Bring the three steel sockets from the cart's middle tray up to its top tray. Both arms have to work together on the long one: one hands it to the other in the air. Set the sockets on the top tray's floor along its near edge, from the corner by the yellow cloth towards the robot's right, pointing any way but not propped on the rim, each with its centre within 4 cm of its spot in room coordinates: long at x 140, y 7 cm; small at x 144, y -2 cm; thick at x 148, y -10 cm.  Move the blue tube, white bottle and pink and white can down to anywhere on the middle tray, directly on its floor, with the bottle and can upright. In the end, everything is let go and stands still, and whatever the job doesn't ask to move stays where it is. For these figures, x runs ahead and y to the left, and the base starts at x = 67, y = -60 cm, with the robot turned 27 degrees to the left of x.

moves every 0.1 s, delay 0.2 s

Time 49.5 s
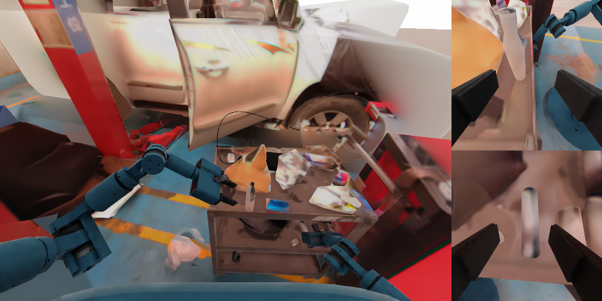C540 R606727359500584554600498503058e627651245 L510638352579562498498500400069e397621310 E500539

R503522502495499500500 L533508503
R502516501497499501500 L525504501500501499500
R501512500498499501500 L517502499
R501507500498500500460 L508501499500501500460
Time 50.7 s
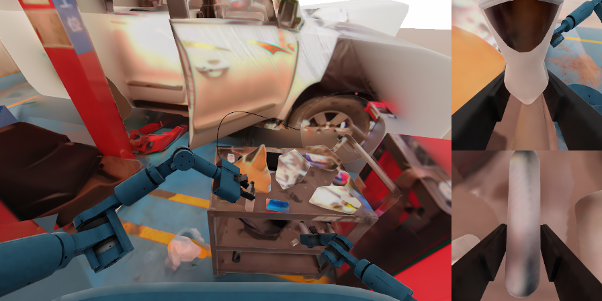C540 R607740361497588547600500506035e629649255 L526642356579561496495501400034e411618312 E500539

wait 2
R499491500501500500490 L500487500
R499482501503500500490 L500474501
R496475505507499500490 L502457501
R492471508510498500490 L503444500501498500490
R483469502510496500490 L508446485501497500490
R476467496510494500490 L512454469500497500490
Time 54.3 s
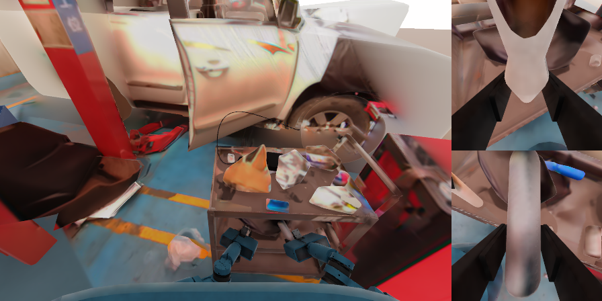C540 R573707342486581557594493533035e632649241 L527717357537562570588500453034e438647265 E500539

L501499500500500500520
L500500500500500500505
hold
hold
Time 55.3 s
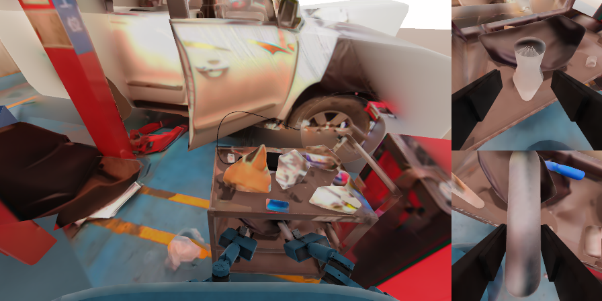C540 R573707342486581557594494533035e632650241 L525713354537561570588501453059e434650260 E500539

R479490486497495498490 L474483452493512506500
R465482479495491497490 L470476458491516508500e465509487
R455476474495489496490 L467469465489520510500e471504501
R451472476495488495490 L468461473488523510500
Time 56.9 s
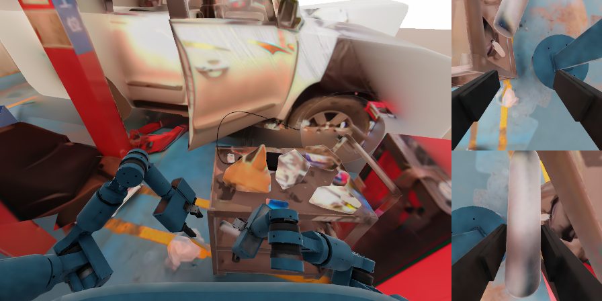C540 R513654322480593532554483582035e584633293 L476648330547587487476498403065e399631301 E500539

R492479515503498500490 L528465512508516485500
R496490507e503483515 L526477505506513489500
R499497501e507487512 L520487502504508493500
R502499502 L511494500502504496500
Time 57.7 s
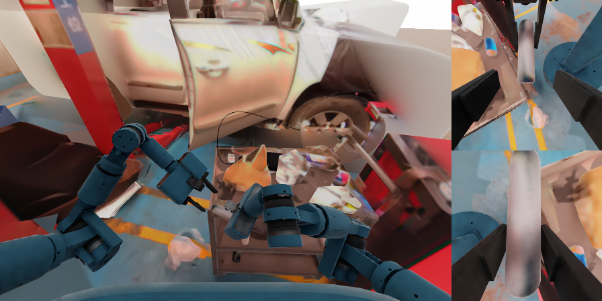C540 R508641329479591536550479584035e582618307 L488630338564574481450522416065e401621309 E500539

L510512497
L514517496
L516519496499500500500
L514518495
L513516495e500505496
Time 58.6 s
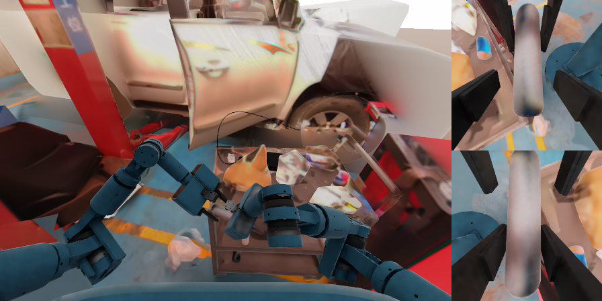C540 R508641329479591536550479584035e582618307 L498641336565574481450522416065e405626306 E500539

L500500500500500500460
L500500500500500500464
L500500500500500500466
L500500500500500500467
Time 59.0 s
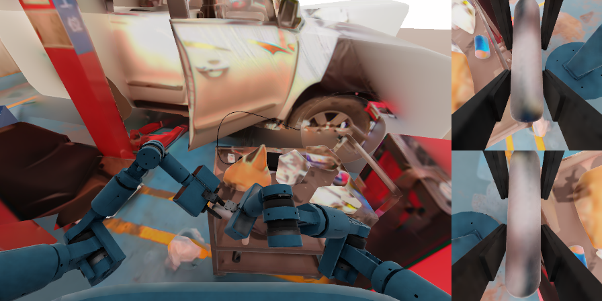C540 R508641329479591536550479584035e582618307 L498642336565574481450522416035e405626306 E500539

R500501500500500500522 L500500500500500500467
R500500500500500500522
R500500500500500500516
hold
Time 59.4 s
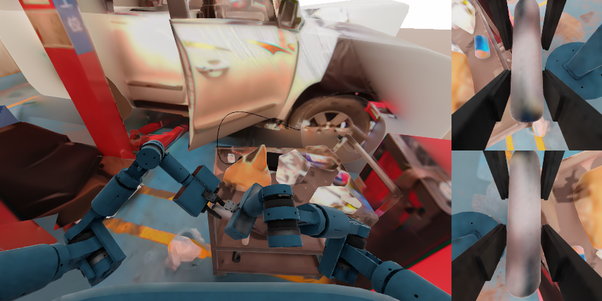C540 R508641330478591536550479584039e582618307 L498642336565574481450522416035e405626306 E500539

hold
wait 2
R502489496
R505479492500501500500
R507471493497507503500 L502500513498495502490
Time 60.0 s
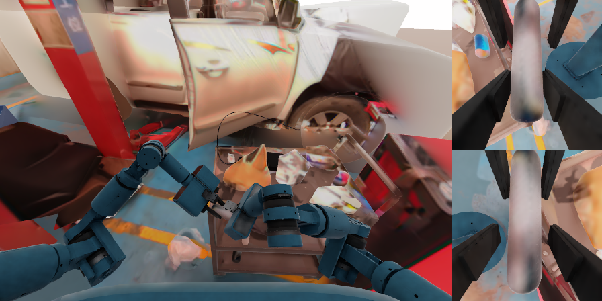C540 R508640329479591536550478584056e582618307 L498642336564574481450522416035e405626306 E500539

R509465495493511506500 L505500527495490505490
R514470502488520509500 L508503542493486507490e511473521
R520478510484530512500 L510508554492482509490e515465525
R520491513483533512500 L506524544493485509490
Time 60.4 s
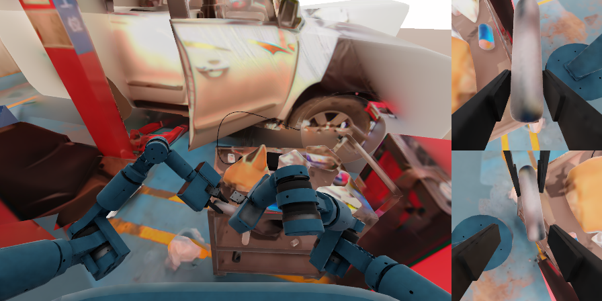C540 R513628327478592532563488576056e577615309 L500643344562577484458515410035e408622309 E500539

R520502515482534512500 L505537530494489508490
R519508515481534511500e518507500 L502537514496494505490
R518512514480534510500e522506502 L501531502
R519513515481534509500 L500522499e493502500
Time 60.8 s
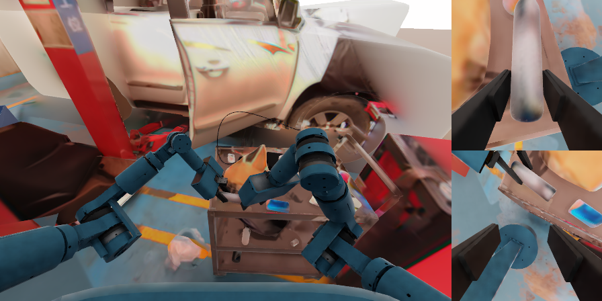C540 R521625333474595518592519533056e577617307 L502655361555582488477501403035e414614314 E500539

R517513515481534509500 L499513499e491498503
R516514514480534509500 L498506501500499501516
R516514513480534509500e519510496 L500501500500499501516
R516513514480534509500e522509496 L500500500500500500511
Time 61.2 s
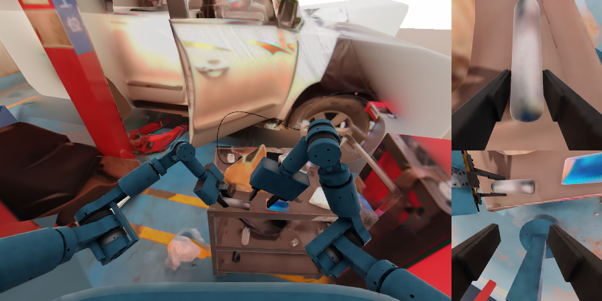C540 R529631339466594505590534474056e583621306 L502663361555583488478500402037e413615314 E500539

R519514515480534509500 Le494495504
R517514514479534509500 Le493493505
R517514514479533509500 L498501501
R516513515480533509500e514511491
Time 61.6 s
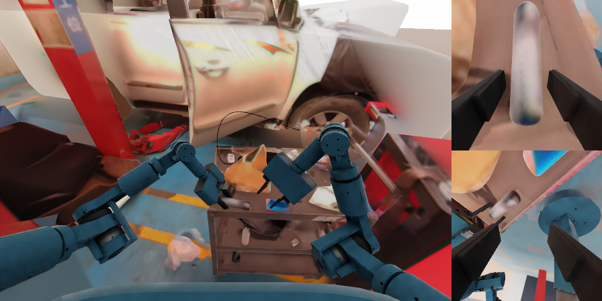C540 R536637345453588497557527422056e589626303 L503663361555582488478500402050e412614315 E500539

R515514515479534509500e515511491
R515514515481530508500
R512513514483527507500 Le494493505
R509510510488520505500 Le494493505
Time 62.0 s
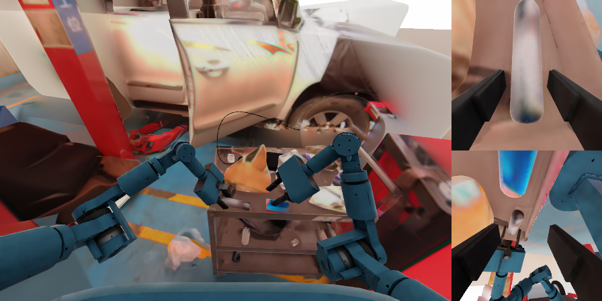C540 R543642352440580498506502400056e593631299 L503663361555583488478500402050e411613315 E500539

R505507507493512503500
R502504504496506502500e507502498
Re508501500
hold
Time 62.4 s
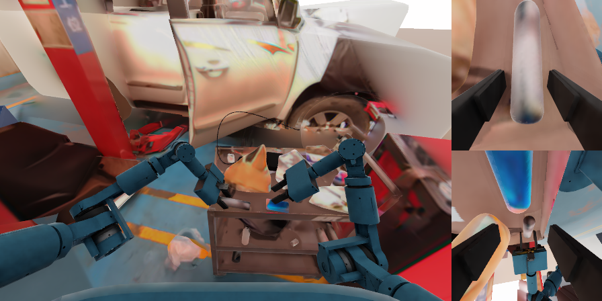C540 R546646357435576502480486403056e593634296 L503663361555582488478501402050e410612316 E500539

hold
hold
hold
hold
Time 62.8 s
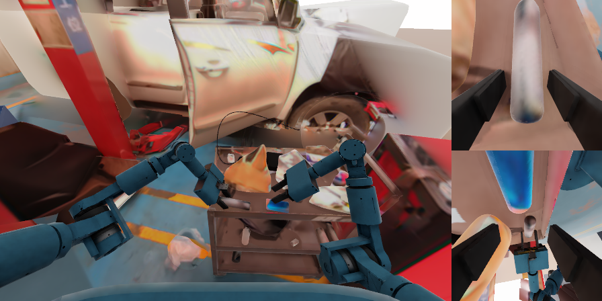C540 R546646357434575502479485403056e595634296 L503663361555583488478501402050e410612316 E500539

R509506500500500498500 L497488501
R517513500501500497500 L494477503
R515518500500499497500 L490466508
R511521500499499497500 L486459511
R505523499 L476461509
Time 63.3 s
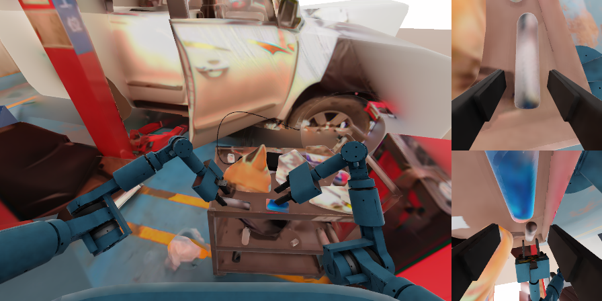C540 R550650357436577502479486403056e597635295 L501657362555583488478500402050e408609318 E500539

R500524497499499499500 L467466505
R499519497 L472477502
R499513498499499500500 L481485501
R499507499499499500460e506501499 L491493501
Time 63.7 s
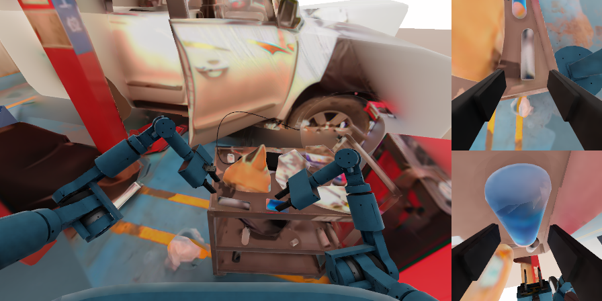C540 R552659356438578501480485403056e599637292 L490641364555583488478500402050e401602321 E500539

R499501500500500500460e506500500 L498499501
R501500500500500500460
R501500500500500500460
R500500500500500500460
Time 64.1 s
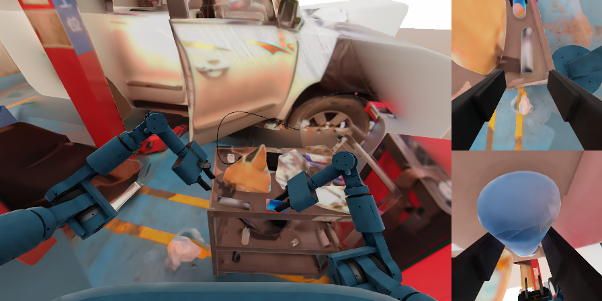C540 R552662356438579500481485403041e601638291 L486639365555583488478501402050e397601322 E500539

R500500500500500500460
R501487500
R502473500
R503461497500501499490
R505454493499502499490
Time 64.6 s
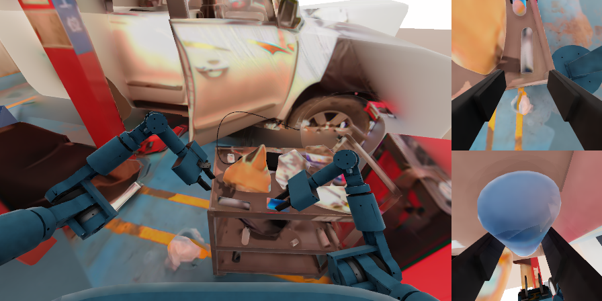C540 R552659356439579500481484403040e601637292 L486639365555583488478501402050e397601322 E500539

R504464474497505500490
R503476456495509499490
R503499449494512499490
R503516447493514499490
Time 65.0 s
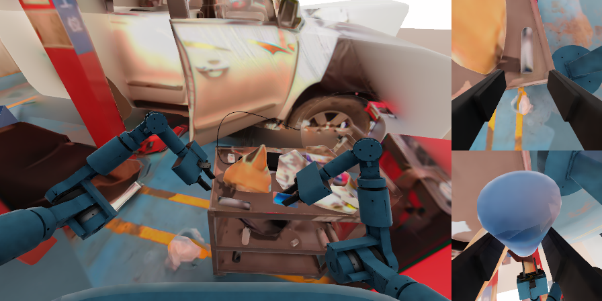C540 R555642347440580500474480406040e599635294 L486639365555583488478501402050e397601322 E500539

R505533453492516498490
R507545462492519497490e508532440
R511553473493522496490e512529433
R516558482495524495490
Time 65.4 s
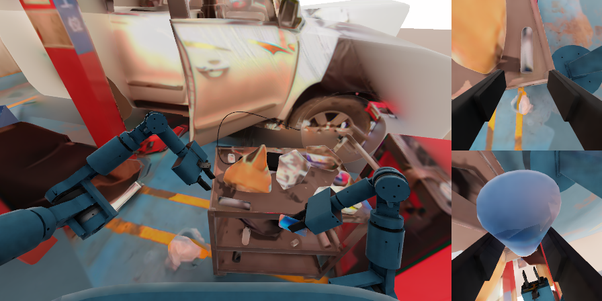C540 R557651327442582505451471418040e595647276 L486639365555583488478501402050e397601322 E500539

R519557493497525495490
R521556503499525495490
R525552513501524496490
R527549520503523496490
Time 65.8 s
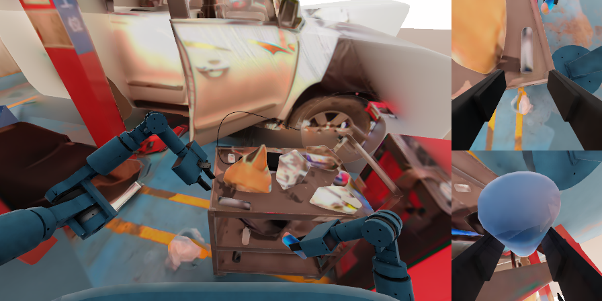C540 R564675323454586522422472444040e597656249 L486639365555583488478501402050e397601322 E500539

R529544527505523496490
R530540530507522496490
R532537533507520497490e498500486
R532535534507519498490e500500495
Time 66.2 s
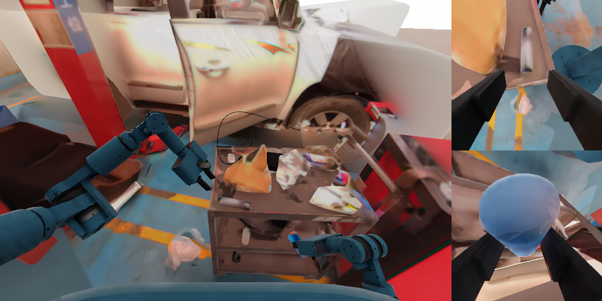C540 R575693332468586540407479470040e594658233 L486639365555583488478501402050e397601322 E500539

R534533536508518497490
R533533536508517499490
R531532538506517500490
R529532539504516500490
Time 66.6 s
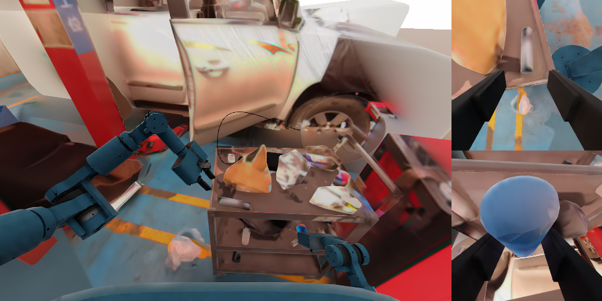C540 R592711351489580559401486501040e591657232 L486639365555583488478501402050e397601322 E500539

R521535539502514501490e499498537
R516538536499512501490e502496543
R509533525498507500490
R501529515497503501490
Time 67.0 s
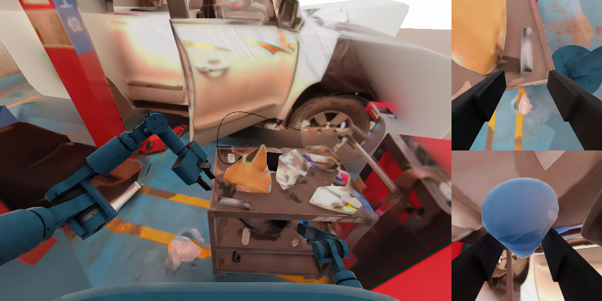C540 R603726367503577564404484524040e588657244 L486639365555583488478501402050e397601322 E500539

R499520507
R500511503
R501506501500500500516
R501501500500500500516
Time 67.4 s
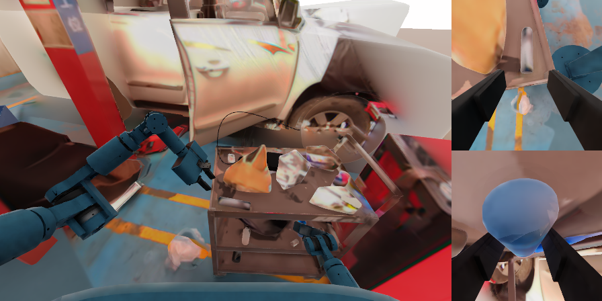C539 R604737373506579561406484529040e588655255 L486639365555583488478501402050e397601322 E500539

R500499500500500500512e507500499
Re507500499
hold
hold
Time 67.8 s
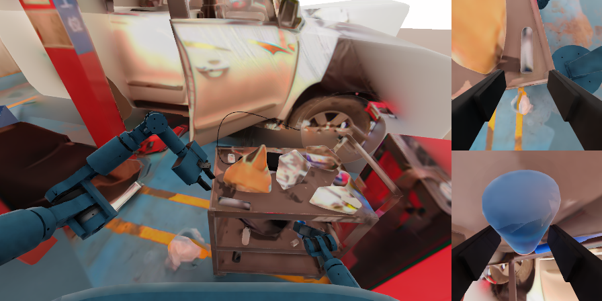C539 R604738373506579562406484529055e589655255 L486639365555583488478501402050e397601322 E500539

hold
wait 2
R500490495
R499481490500499499500
R495475484500494493500
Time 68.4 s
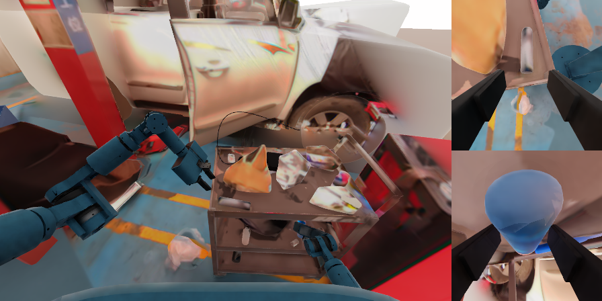C539 R604737373506579562406484529055e590655254 L486639365555583488478501402050e397601322 E500539

R492471479500489489500
R486477480497480481500e512503475
R484484482495473473500e518502483
R487492487494470472494
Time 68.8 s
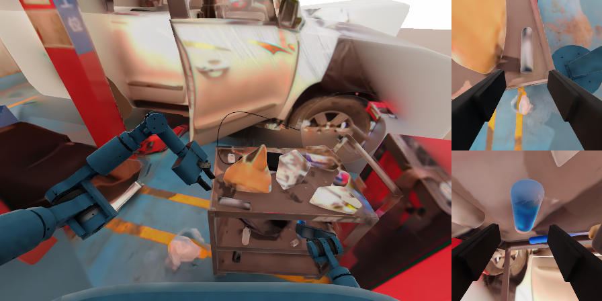C540 R602726366508578562401498516055e590657245 L486639365555583488478501402050e397601322 E500539

R488499492492470472494
R491501497492471471494
R493501499491471471500
R495501499490472471495
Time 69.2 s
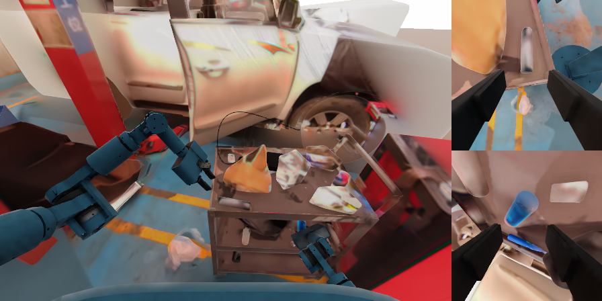C540 R596723361516579559413539470050e597657242 L486639365555583488478501402050e397601322 E500539

R495500500490472471500
R495499499488472471500
R496499498487472472500
R494497496486472473500
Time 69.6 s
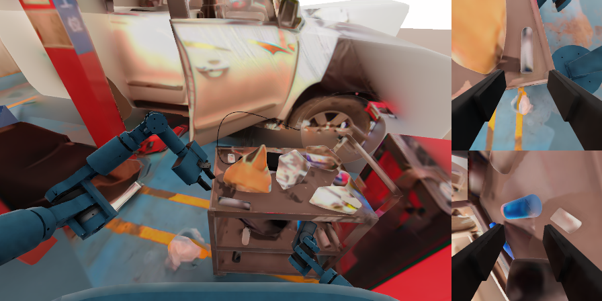C540 R593723360527579555461561431044e601655249 L486639365555583488478501402050e397601322 E500539

R494495493485473473500
R490495490483473475500
R487497487480474477500e488497513
R486502488478479482500e483496517
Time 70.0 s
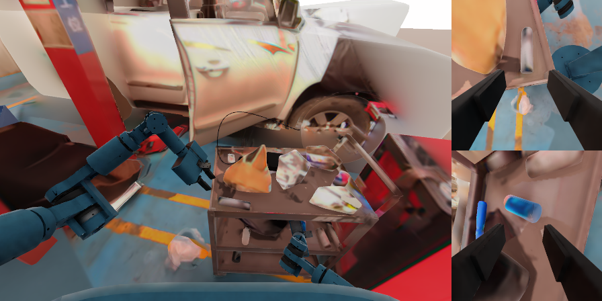C540 R591722357538578550521546414044e602654256 L486639365555583488478501402050e397601322 E500539

R485507489478483487500
R490506494484489492500
R494504497489494496500
R496502499495496498500
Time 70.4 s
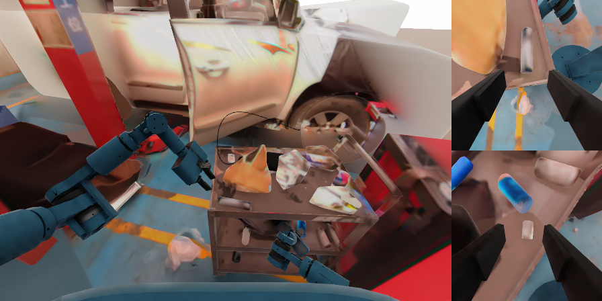C540 R586724352544582537555508417044e596652263 L486639365555583488478501402050e397601322 E500539

hold
hold
hold
hold
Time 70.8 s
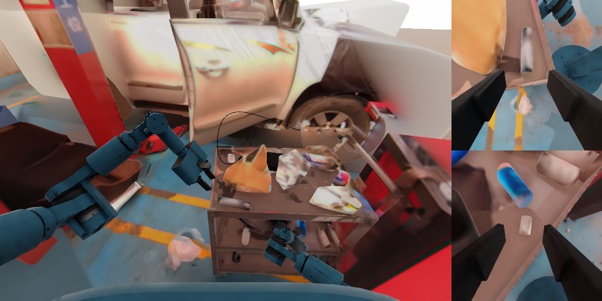C540 R585724351545583533559500419044e595650266 L486639365555583488478501402050e397601322 E500539

R507504506503499499500
R513509512505497498500
R515516510503498498500
R514520509502499498500
R510522505499500500500
R507524501496502501500
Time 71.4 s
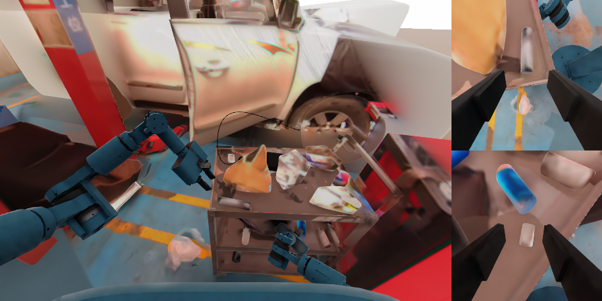C539 R589730355546580538561503421044e596650266 L486639365555583488478501402050e397601322 E500539

R505518500496503501500
R500512500497502501500
R500506501498501501460
R500501500500500500460
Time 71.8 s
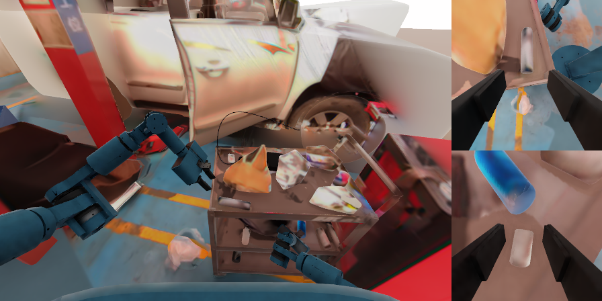C539 R593738356546582534560500420044e594649269 L486639365555583488478501402050e397601322 E500539

R500500500500500500470
R499501500500500500476
R500500501500500500476
R500500500500500500476
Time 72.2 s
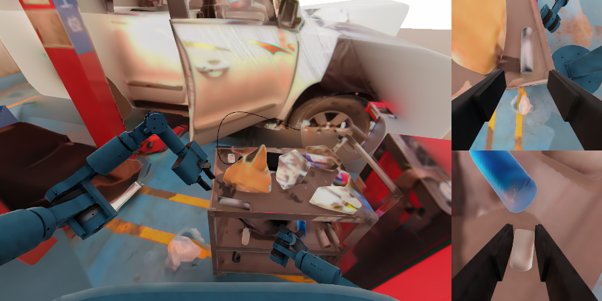C539 R592740356546583533559500419024e593648271 L486639365555583488478501402050e397601322 E500539

hold
hold
R498487500502499500490
R496474500505497499490
R491461500509493497490
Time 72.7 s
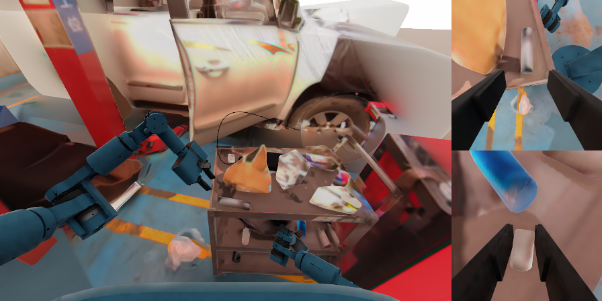C539 R592740356546583533559500419024e593648271 L486639365555583488478501402050e397601322 E500539

R485450499512490495490
R478454482509489494490
R473461467504488493490
R470465463500489495490
